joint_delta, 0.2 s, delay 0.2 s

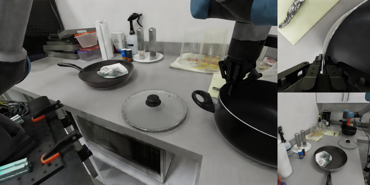R joints -240 -51 83 -122 -90 -15, 467 -532 98, -1 1 -100, -71 -71 0, 5. Camera 0 -468 350, 72 44 -54, 47 -88 -9

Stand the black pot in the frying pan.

R500442445608500500495
